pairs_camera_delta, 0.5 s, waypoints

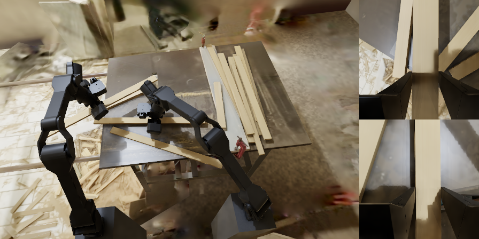R -127 4 1037, -30 40 86, 3 -90 43, 30. L -350 -67 972, 21 22 95, 60 74 -30, 29. Camera 900, -2 -54 -84

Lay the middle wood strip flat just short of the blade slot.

R: position x=+1 y=+6 z=+10 rotation rx=+0.2 ry=-0.1 rz=+0.0 grip=+18 | L: position x=+0 y=+0 z=+0 rotation rx=-0.2 ry=-0.2 rz=-0.6 grip=-7
